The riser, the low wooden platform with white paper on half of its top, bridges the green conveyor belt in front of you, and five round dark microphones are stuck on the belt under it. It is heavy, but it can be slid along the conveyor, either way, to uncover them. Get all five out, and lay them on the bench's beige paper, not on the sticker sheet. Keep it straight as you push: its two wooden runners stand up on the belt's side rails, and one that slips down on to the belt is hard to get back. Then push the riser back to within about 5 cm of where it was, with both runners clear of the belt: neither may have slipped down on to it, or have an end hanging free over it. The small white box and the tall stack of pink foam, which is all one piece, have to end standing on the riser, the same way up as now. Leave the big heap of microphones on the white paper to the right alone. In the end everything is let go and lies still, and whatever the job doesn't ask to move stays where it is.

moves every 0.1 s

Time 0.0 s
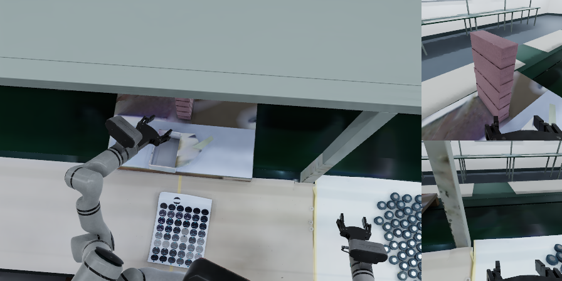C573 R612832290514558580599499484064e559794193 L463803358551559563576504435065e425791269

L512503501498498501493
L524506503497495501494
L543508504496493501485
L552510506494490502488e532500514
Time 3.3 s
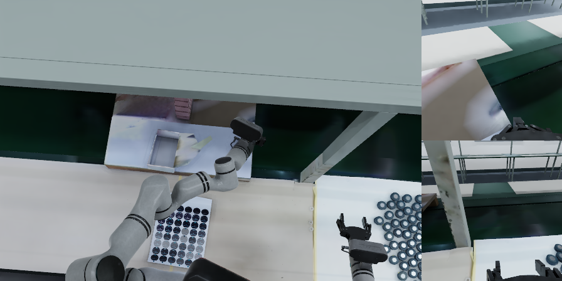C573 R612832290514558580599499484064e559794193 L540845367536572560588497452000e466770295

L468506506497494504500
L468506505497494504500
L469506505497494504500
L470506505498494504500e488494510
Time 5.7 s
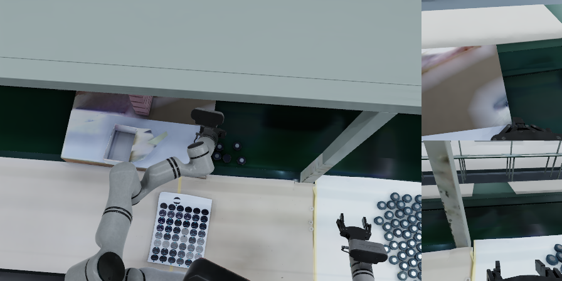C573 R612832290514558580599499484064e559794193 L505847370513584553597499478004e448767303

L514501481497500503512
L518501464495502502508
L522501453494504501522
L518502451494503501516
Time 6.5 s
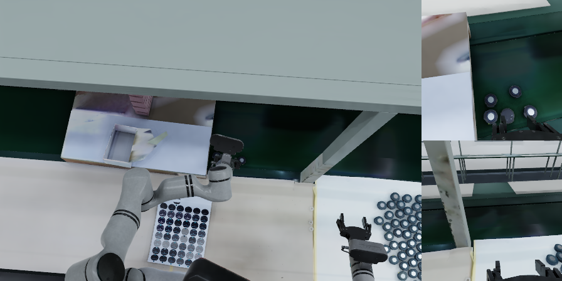C573 R612832290514558580599499484064e559794193 L516847342511590541596500473043e455770299

L504500489
L502501496
hold
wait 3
L499499512503500499492
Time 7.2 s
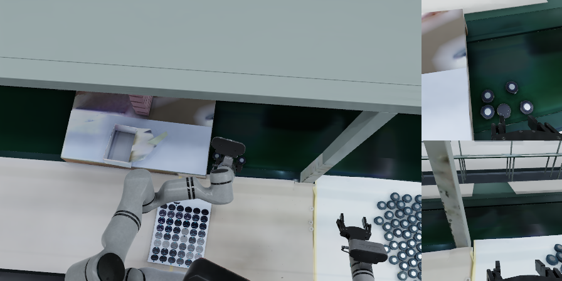C573 R612832290514558580599499484064e559794193 L517847340512590541596500472044e455771299

L496499525506499498492
L491499542510498498480
L488498553512497497484
L488497558513497497475
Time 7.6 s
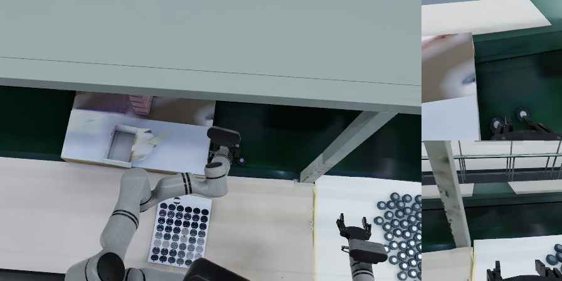C573 R612832290514558580599499484064e559794193 L515846357514583554597500474022e453770299

L487498559513497497483
L490500554511498497482
L492500550508498498491
L493500537504499499500e511488506
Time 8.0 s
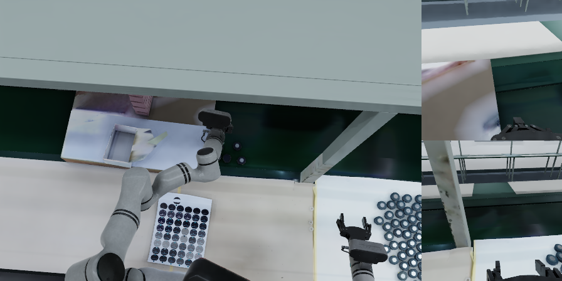C573 R612832290514558580599499484064e559794193 L510847379514575565597500478000e454769300

L495501524
L490500514499500500500
L486499507498498500500
L487499502497497500500
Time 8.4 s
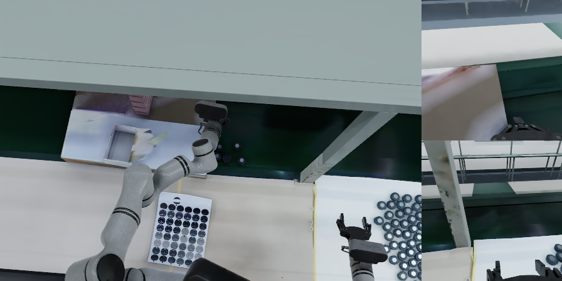C573 R612832290514558580599499484064e559794193 L507847383514576564598500479000e455766302

L485501501497497501500
L485500501497498501500
L481500501496497501500
L475501502496496502500
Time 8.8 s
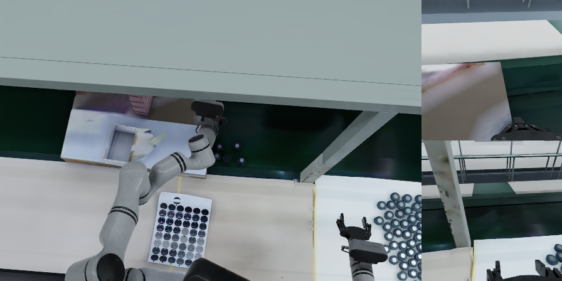C573 R612832290514558580599499484064e559794193 L505846383514578560598497480000e453765303

L470503504496495503500
L469503504495495503500
L470503503495495503500
L474503502497495503500
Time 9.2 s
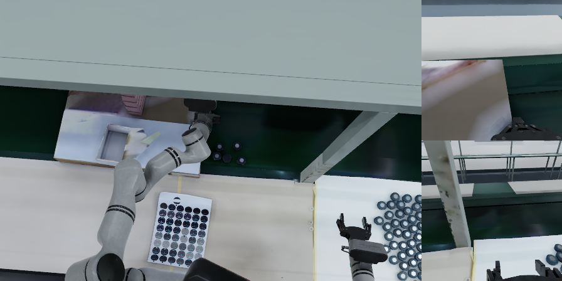C573 R612832290514558580599499484064e559794193 L499846383511582557599497484000e451764304

L478503502498496503500
L493503500498498503514
L507502498499499502505
L514502479497501502512
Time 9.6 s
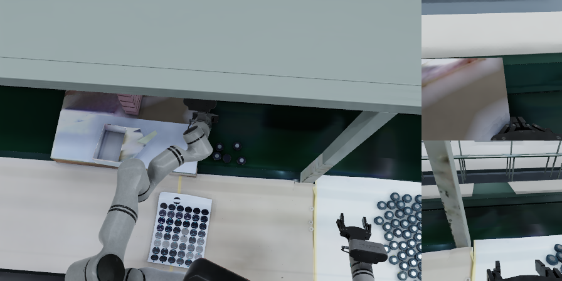C573 R612832290514558580599499484064e559794193 L498847382508583555599500486006e453763304

L517502462495504501508
L514503453493505502522
L506504453493504503516
L508503455494504502523e491511495
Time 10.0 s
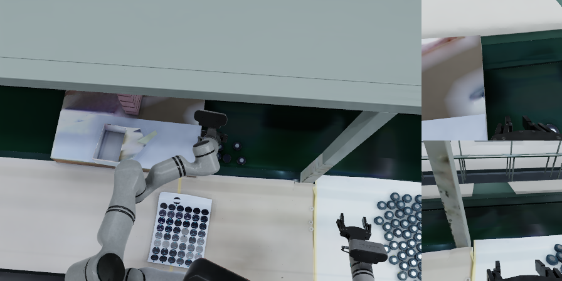C573 R612832290514558580599499484064e559794193 L505847364510588547598500479029e450765304

L507503458494504501515e494511494
L505504468495503501514
L504503477496502501507
L501502488
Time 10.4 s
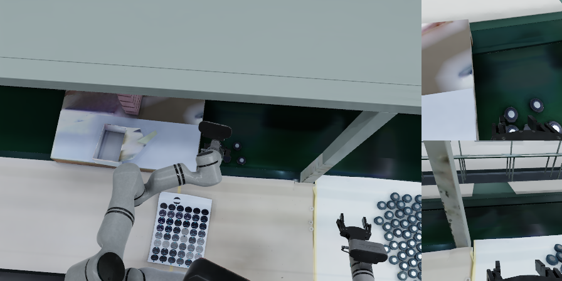C573 R612832290514558580599499484064e559794193 L508848353511590541597500475045e449768302

L500502494
L499501498
L499501499
L499501499
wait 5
L501510504
L501519508
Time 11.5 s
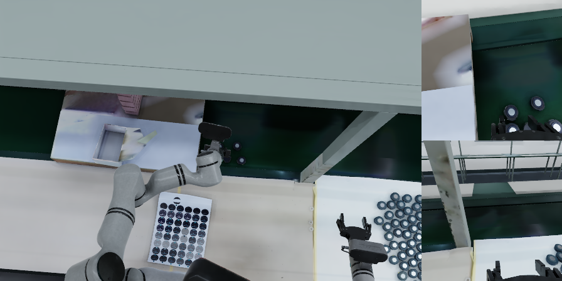C573 R612832290514558580599499484064e559794193 L507851353510591540597500476045e450768302

L503523510
L506522511
L506517508
L506512505
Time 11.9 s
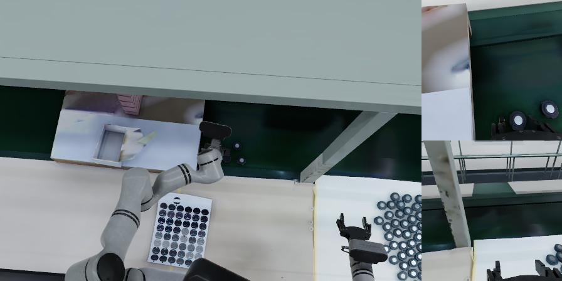C573 R612832290514558580599499484064e559794193 L508859356510591541597500476045e455770300

L505505503501501499472
L503501501501501499472
L502499500500501500481
L499500501500500500490
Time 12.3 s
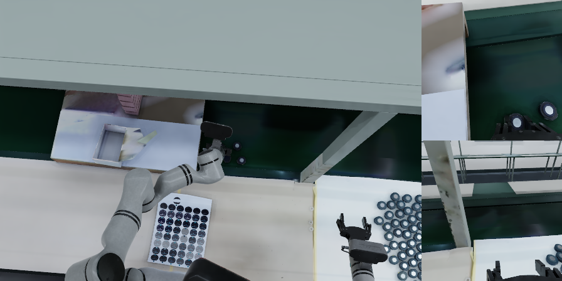C573 R612832290514558580599499484064e559794193 L509860357511591541597499475028e455770299

L499500501500500500490
L499500501500500500490
L499491500
L499482499
L500474495
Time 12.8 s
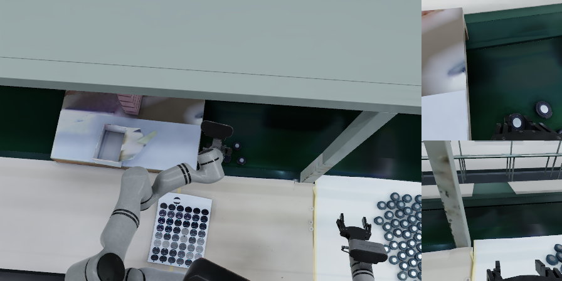C573 R612832290514558580599499484064e559794193 L509856355511591541597499475028e454769300

L499472490
L499477491
L497483494
L498491497
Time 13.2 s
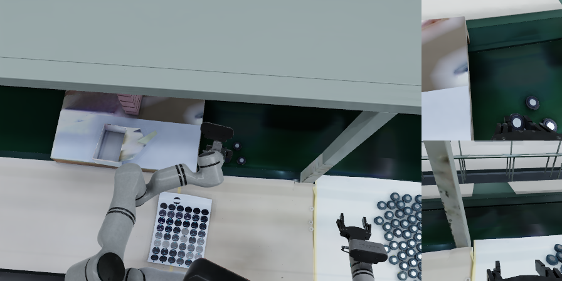C573 R612832290514558580599499484064e559794193 L509848351511591540597499475028e450768302

L499497501
L499499502
L499499502
L499499502
L500499502
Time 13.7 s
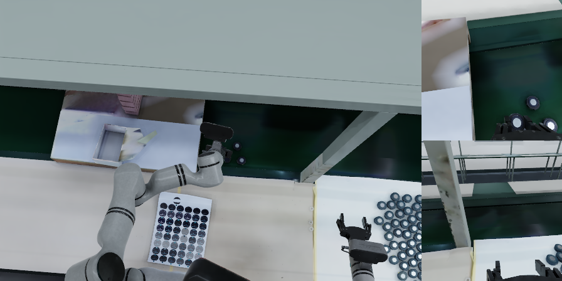C573 R612832290514558580599499484064e559794193 L509848351511591541597500475028e450768302

hold
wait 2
L501500489
L501500478
L501503462
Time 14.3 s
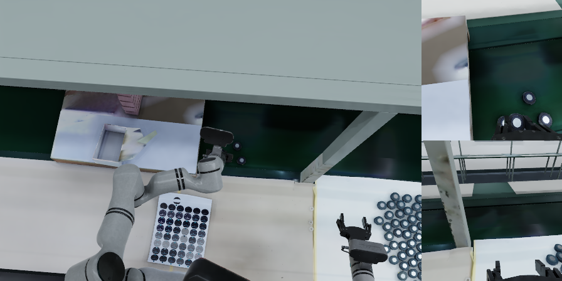C573 R612832290514558580599499484064e559794193 L509847346511590542597499476028e449769301

L501505452
L502506445
L501505444
L502511447
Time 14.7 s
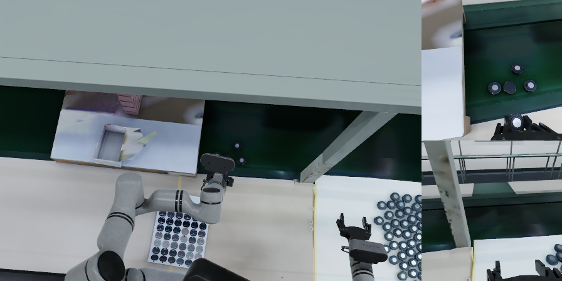C573 R612832290514558580599499484064e559794193 L510848326511590542597499476028e449775297

L502518451
L502522467
L502523481e505502497
L500515494e504494506
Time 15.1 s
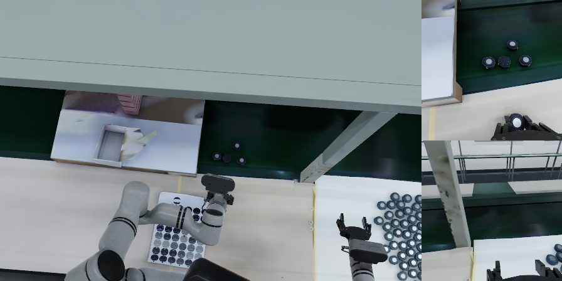C573 R612832290514558580599499484064e559794193 L510857314511591541597499476028e450779292

L501507499
L500502502501501501518
L500501499500501501518
L501500499500501500514e504492507
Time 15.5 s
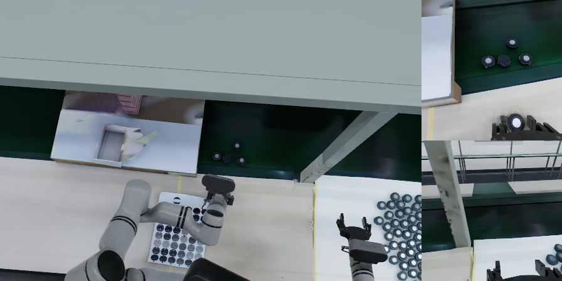C573 R612832290514558580599499484064e559794193 L510858314511591541597500475044e451778293

Le503492507
hold
hold
L500501498
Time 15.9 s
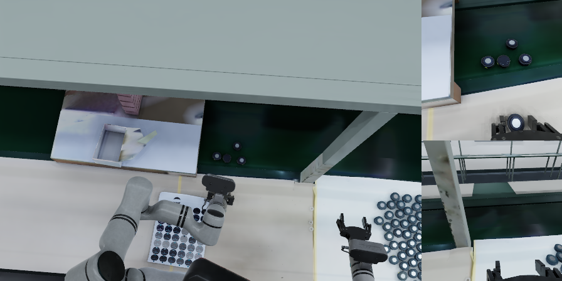C573 R612832290514558580599499484064e559794193 L510858315511590541597500475045e451776295

hold
hold
hold
hold
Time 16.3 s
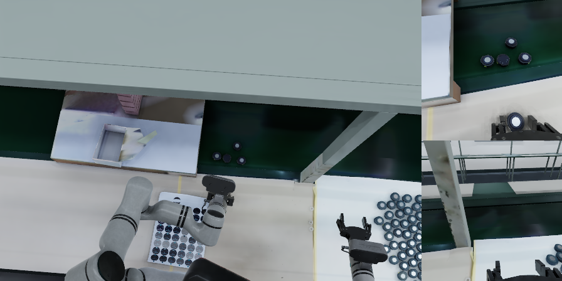C573 R612832290514558580599499484064e559794193 L510858314511591541597500474045e451776295

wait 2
L500490499
L499480497
L508478512501501500500
L515481526502502500500
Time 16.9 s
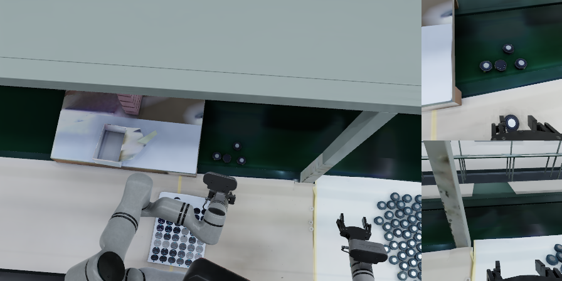C573 R612832290514558580599499484064e559794193 L512851316512590541596500474045e453773297

L523488539503503499500
L526495542502504499500
L526497541502504499500
L525497537502503499500
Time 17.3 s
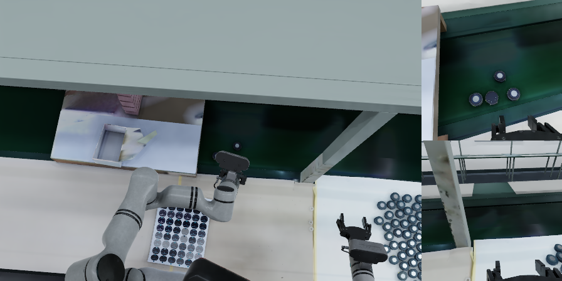C573 R612832290514558580599499484064e559794193 L522849333514589543595500469045e458768300

L519498527502502500500
L515499517501502500500
L508500506
L503500501
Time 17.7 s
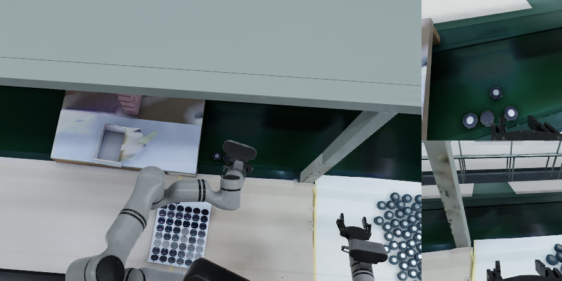C573 R612832290514558580599499484064e559794193 L526849340515588544595500468045e462766300

hold
hold
L502510503
L504519507
L505523508500501500500
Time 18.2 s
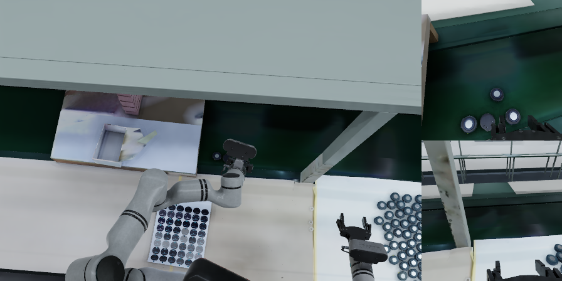C573 R612832290514558580599499484064e559794193 L527853342515588544595500468045e464767298

L506523507
L504519505
L504514503
L503507501500501500473
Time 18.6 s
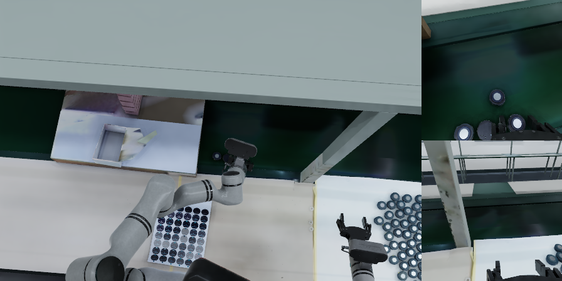C573 R612832290514558580599499484064e559794193 L528860345516588545594500467041e468768295

L502502499500501500472
L501501499500501500481
L500501499500501500489
L500501499500500500489
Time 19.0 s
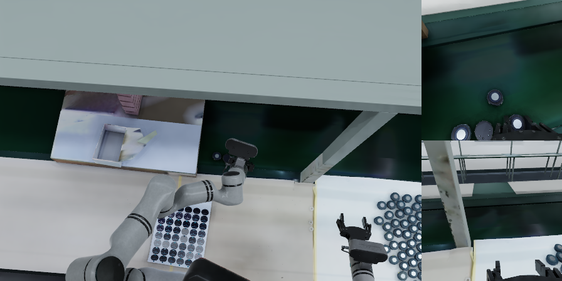C573 R612832290514558580599499484064e559794193 L529860344516588544594499466030e468768295

L499501500500500500489
L498492499
L497483497
L496476495
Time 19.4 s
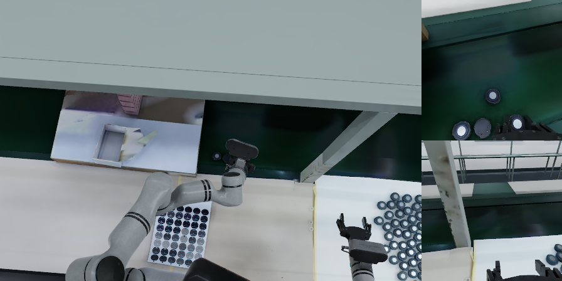C573 R612832290514558580599499484064e559794193 L529856342517588544594499465030e466767297

L494473491e490487514
L496478490e493488511
L497482494
L499490498
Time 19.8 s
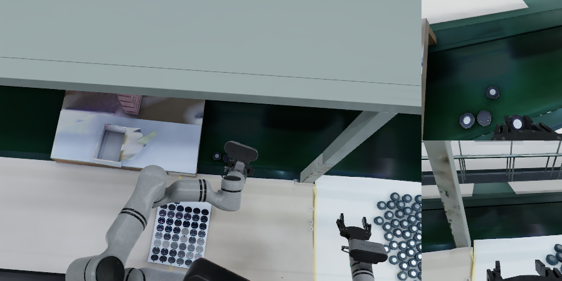C573 R612832290514558580599499484064e559794193 L527848339516588544594500466030e463764301

L500496500
hold
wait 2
L499500490
L498501479
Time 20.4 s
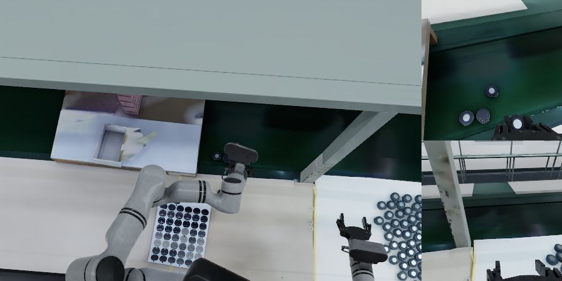C573 R612832290514558580599499484064e559794193 L527847336517588545594499466030e463764301

L496503464
L495504454
L496512451
L496518455
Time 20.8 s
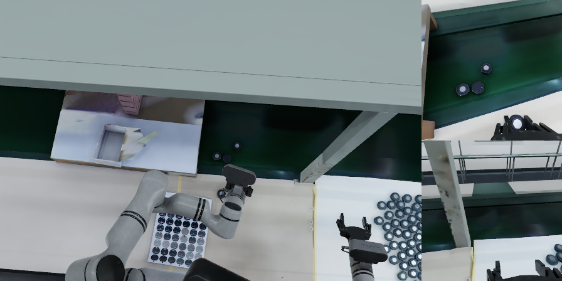C573 R612832290514558580599499484064e559794193 L526850320516588545594500467030e463769297

L497522469
L499523483
L499516495
L500509496e505496501
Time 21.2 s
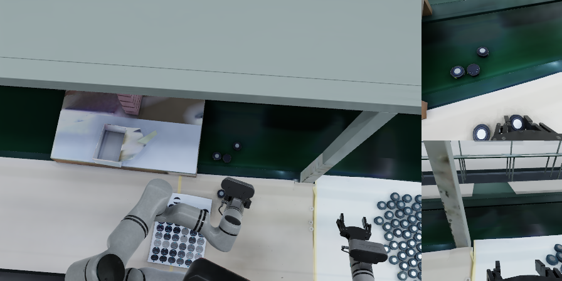C573 R612832290514558580599499484064e559794193 L525857313516588544594500466030e464773294

L500504499500500500517e505493504
L501500501500500501517
L501500502500500500513
hold
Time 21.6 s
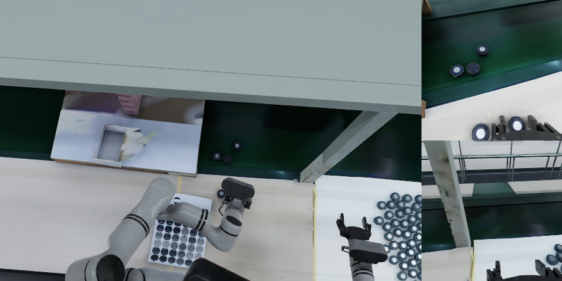C573 R612832290514558580599499484064e559794193 L525858313516588544594500466045e465771295

hold
hold
hold
L498488499
L498475497
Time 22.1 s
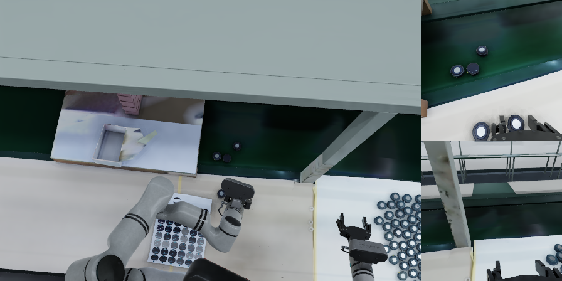C573 R612832290514558580599499484064e559794193 L525855312516588544594500466045e463770296

L493477508500508501500
L488485519499515501500
L481493528499517502500
L481497528499518502500
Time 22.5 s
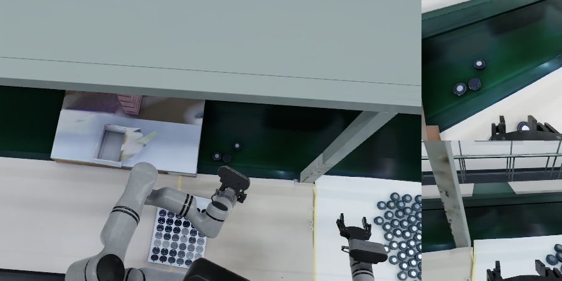C573 R612832290514558580599499484064e559794193 L521849319524589538584501445045e453763304

L482499526499518501500
L482499526499517501500
L482499526499517502500
L482499526498518502500
